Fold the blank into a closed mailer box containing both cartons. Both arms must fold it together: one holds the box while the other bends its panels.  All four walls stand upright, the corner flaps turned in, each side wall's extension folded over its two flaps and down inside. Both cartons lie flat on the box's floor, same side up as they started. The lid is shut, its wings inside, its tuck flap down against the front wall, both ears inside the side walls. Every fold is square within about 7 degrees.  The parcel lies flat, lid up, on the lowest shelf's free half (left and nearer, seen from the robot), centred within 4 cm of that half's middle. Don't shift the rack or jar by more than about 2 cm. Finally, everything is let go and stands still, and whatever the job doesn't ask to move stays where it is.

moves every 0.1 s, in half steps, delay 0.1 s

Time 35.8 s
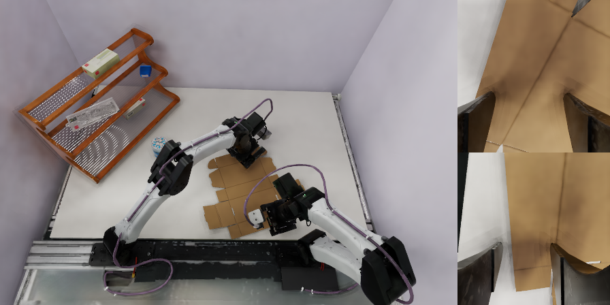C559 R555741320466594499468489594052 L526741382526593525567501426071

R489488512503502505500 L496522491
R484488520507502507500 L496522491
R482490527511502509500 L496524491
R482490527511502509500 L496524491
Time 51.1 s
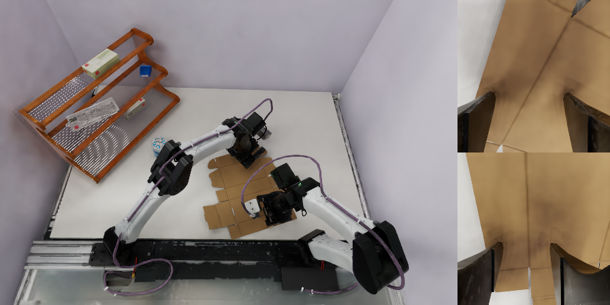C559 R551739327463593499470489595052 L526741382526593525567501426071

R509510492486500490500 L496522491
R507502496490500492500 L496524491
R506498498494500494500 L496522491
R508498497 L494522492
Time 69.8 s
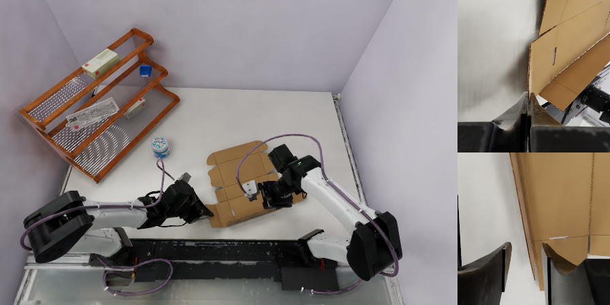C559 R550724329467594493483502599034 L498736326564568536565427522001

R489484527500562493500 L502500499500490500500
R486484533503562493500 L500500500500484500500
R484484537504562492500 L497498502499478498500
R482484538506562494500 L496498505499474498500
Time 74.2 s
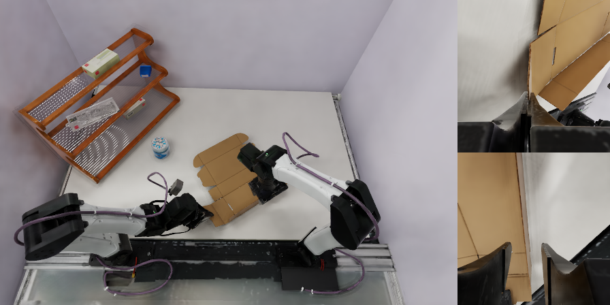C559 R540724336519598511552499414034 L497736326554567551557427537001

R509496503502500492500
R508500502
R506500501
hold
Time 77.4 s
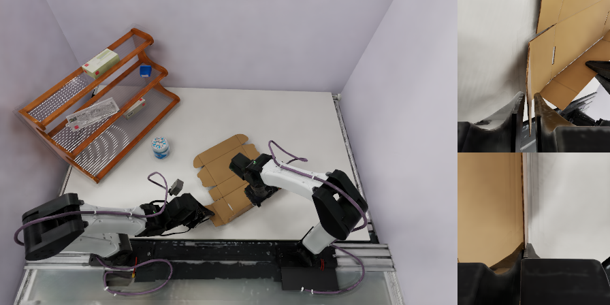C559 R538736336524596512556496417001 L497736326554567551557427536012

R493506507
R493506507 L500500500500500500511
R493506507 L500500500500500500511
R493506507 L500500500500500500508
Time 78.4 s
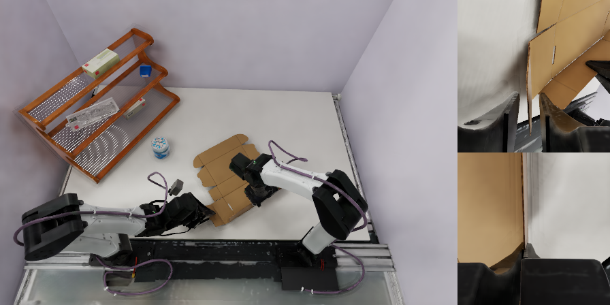C559 R538736336524596512556496417001 L497735325554567551557426536022

R493506507 L456458467
R493506507 L447458482496494508511
R493506507 L442456495496492512511
R493506507 L447450507496490512508
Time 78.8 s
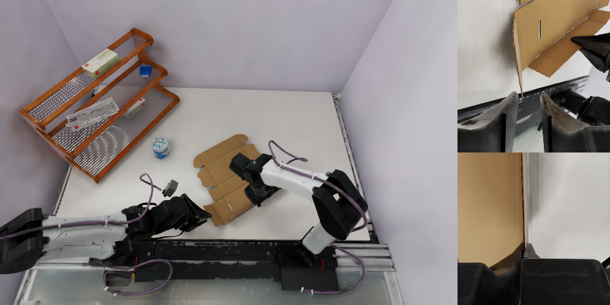C559 R538736336524596512556496417002 L494725320559563550555423532028

R493506507 L457466507495492511500
R493506507 L458480506494494513511
R493506507 L462490504493496514511
R493506507 L468482502495498511509
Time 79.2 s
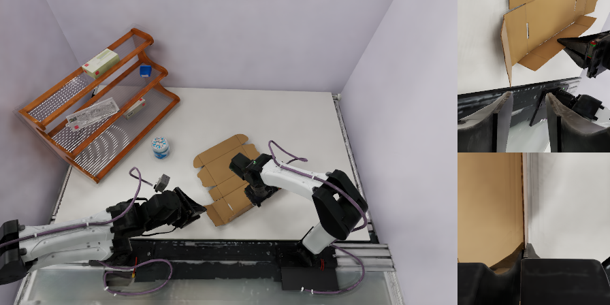C559 R538736336524596512556496417002 L489717321557564552555424534039

R493506507 L475476502497498507500
R493506507 L478480500
R493506507 L479486502497500507500
R493506507 L481486503
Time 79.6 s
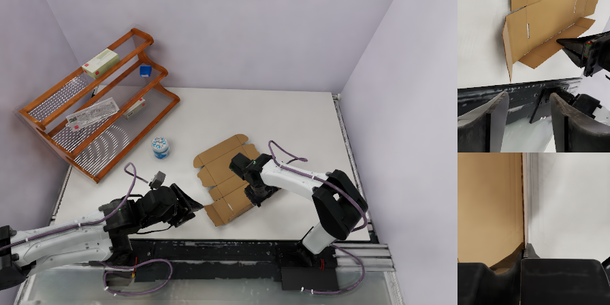C559 R538736336524596512556496417002 L486713321555566551556425535044

R493506507 L482486502
R493506507 L484484501
R493506507 L487486502
R493506507 L489490502
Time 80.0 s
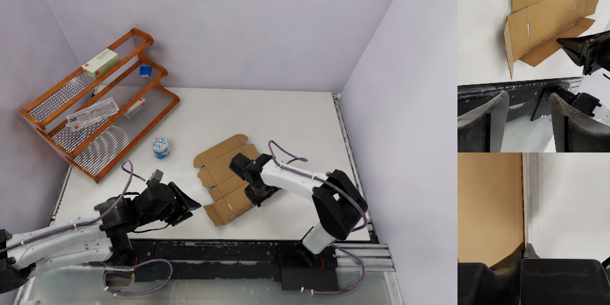C559 R538736336524596512556496417002 L485711321555567551558426535044

R493506507 L492494503
R493506507 L494496502
R493506507 L495496503
R493506507 L495494503
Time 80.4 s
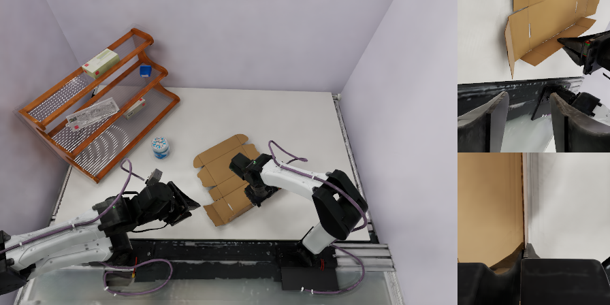C559 R538736336524596512556496417002 L484710321554567550558427535044

R493506507 L496494505
R493506507 L496494505
R493506507 L497498502
R493506507
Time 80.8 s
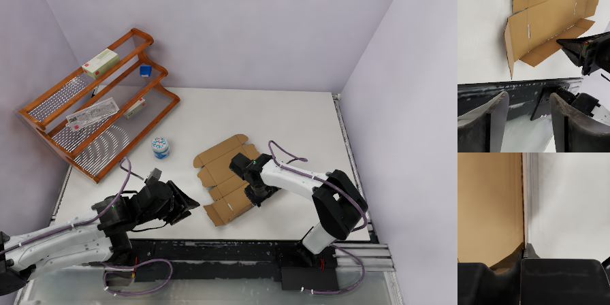C559 R538736336524596512556496417002 L484710322554567551558427536044

R493506507
R493506507
R493506507
R493506507
R496500505 L501502504
R499496503 L500502507498502504500
R493496526502484503500 L501502512
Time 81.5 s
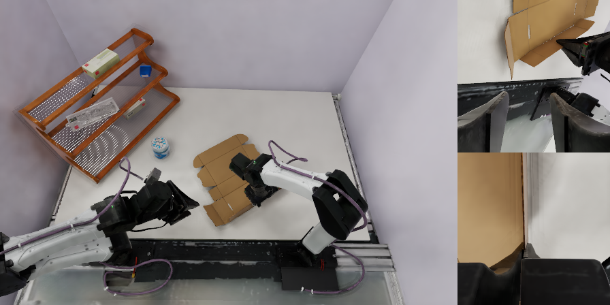C559 R538736336524596512556496417002 L483710322554567551558427536044

R488496551502468503500 L502498513497504507500
R482496574502452503500 L502498511497504507500
R478496589502442503500 L504498509497506507500
R476494598505438504500 L503500508497506507500
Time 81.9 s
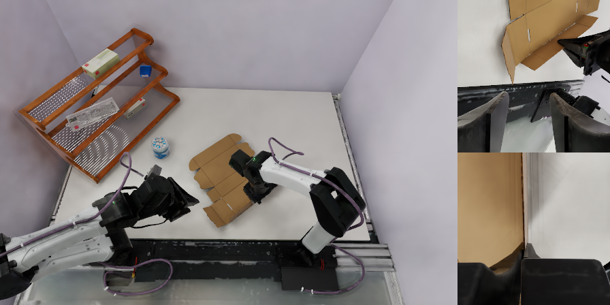C559 R537736339522597512565494425002 L483709324552569550560429536044

R474494601509436506499 L501502509497506507500
R471494591509436506499 L501500509497506507500
R470494582509436506499 L499500510497506507500
R469494573509436506499 L501498509497506507500
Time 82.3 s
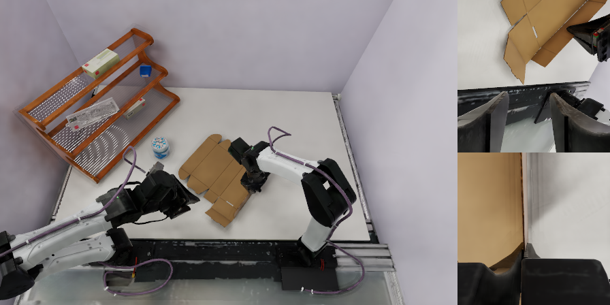C559 R534736348517597515583494445002 L483710326550572548563432537044

R469494569510436508499 L501500509497506507500
R472492566510436508499 L501502509497506507500
R474494565507436507500 L499502510497504507500
R477494563507434507500 L499500510497504507500
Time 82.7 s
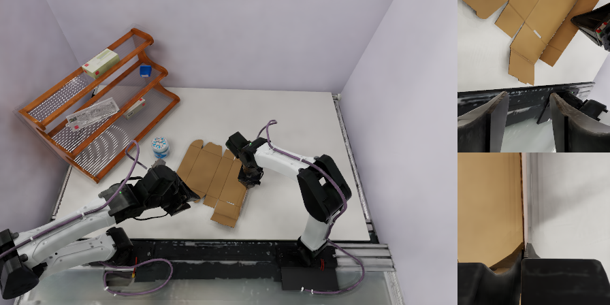C559 R532736354511597520595495471002 L483710328549574546566434536044

R480492564506434506500 L501500509496506505500
R482492560506434506500 L502500511496506505500
R482492560506434506500 L499502510496506508500
R481492558504432507499 L501502509496506508500
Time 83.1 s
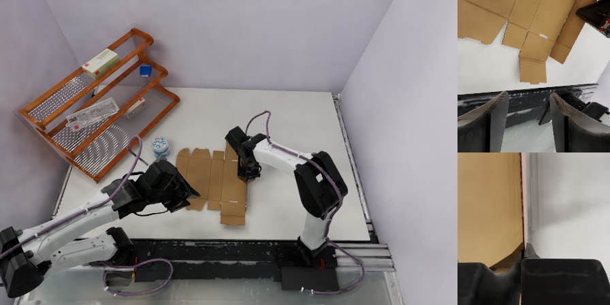C559 R530737359504597522600496498002 L483710330547576544568437536044

R480492557504432507499 L501500509496506508500
R477492556503432505500 L499502510497504507500
R473492554504432507500 L498502508497504507500
R472492552503432508500 L498502508497504507500
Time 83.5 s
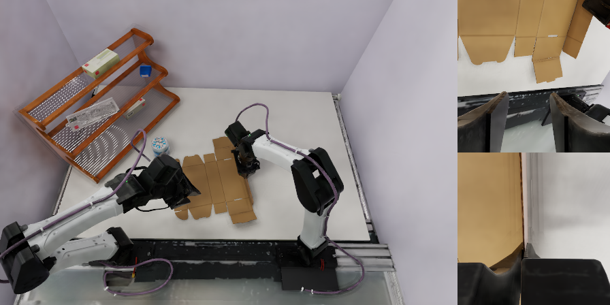C559 R528737364497598522597497526002 L483710332545579542571440536044

R472492552503432508500 L499502510494504506500
R474492558502432506500 L499500510494504506500
R473492564502432506500 L499502510494506506500
R475492567502432506499 L500502507496506508500
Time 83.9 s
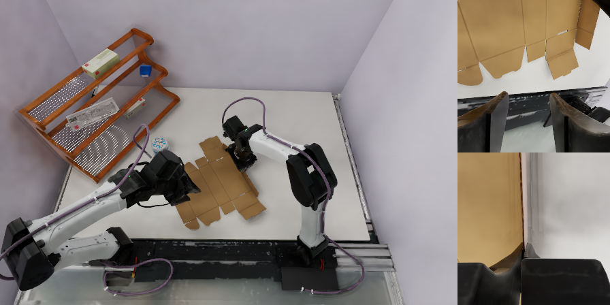C559 R525737370491598520585498552002 L483710334543580541573442536044

R477492566500432507499 L500502507496506508500
R479492562500432507499 L500502507496506508500
R479492559499432506499 L498502508496504508500
R482492548499432506499 L497504509496504508500
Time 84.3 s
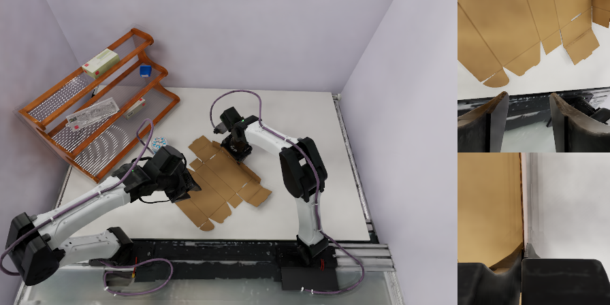C559 R522737379485597516568498574002 L483709335541582539576445535044

R482492541498430504499 L498504508496504508500
R483492533496430505499 L497504509494504506500
R482492531496430505500 L498504508494504506500
R482492519494432506500 L497504509494504506500
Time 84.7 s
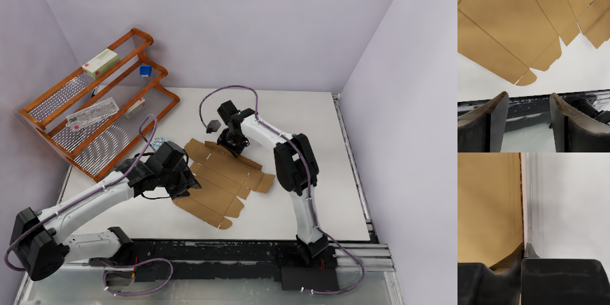C559 R519737386481597512544497590002 L483709337539584537578448535044

R483494511494434506500 L498504508496504508500
R480494492492436506500 L498504508496506508500
R478494474492438506500 L498502508496504508500
R475496462492440506500 L500518500494504506500
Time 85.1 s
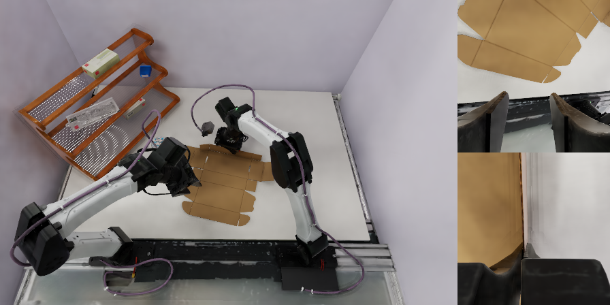C559 R517737388478597507519497598002 L483709339537586535580451534044

R470496455492440506500 L502534492495502503500
R467496450492440506500 L503546486
R467496447490444507500 L505552482
R470498448487450506500 L506548484
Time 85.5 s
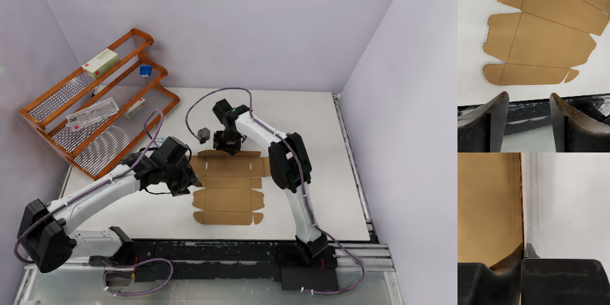C559 R515737387479598503497496600002 L483712339536587534582453534044

R475496452487462506500 L509532492
R478496457486472507500 L508528494
R482496462486480507500 L507528496
R486496464487484509500 L506534491
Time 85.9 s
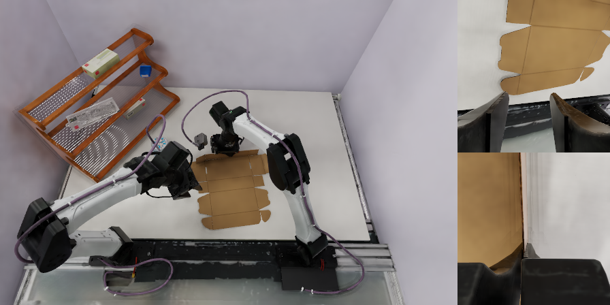C559 R513737385480598501484496599002 L484716338536587534582453533044

R486496464487486509500 L505536489
R484496465487486509500 L506536491
R485496467487488509500 L503530493
R486496468487490509500 L502524496
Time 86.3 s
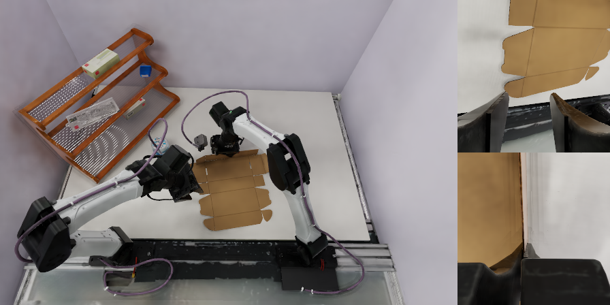C559 R513737384479598500482496598002 L485718337537587533582453532044

R486496468487492509500 L501520497
R486496471488492508500 L499520496
R488496474488496508500 L499520496
R487496480490498507500 L498520494497496502500
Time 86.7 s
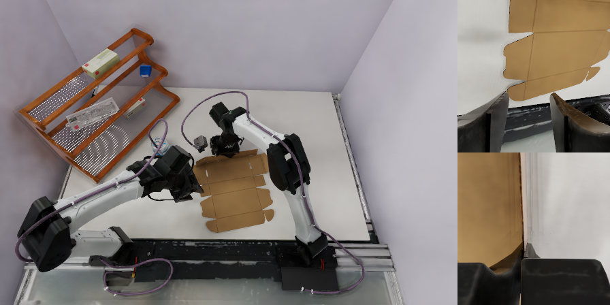C559 R512737383478598497478498598002 L485719337538586533582452532044

R491496487493502504499 L498518494
R496496493 L499510498
L498504501
R503498505
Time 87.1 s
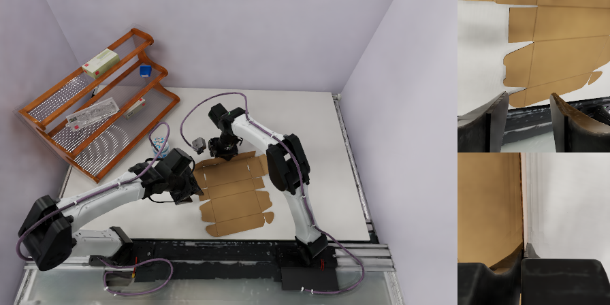C559 R511737380476597492476502597002 L485721336537587532582453534044

R506498508
R504496509
R506498508
R506498508
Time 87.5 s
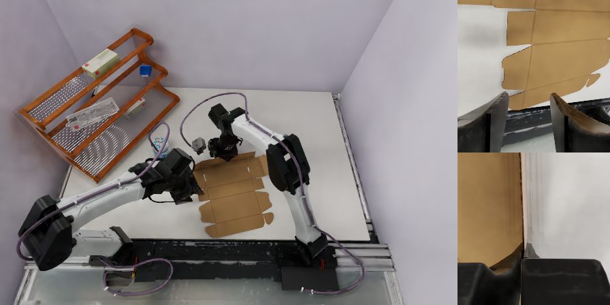C559 R510737379475597491476503597002 L485721336536587533581453534044

R507498510
R507498510
R505498511
R505498511
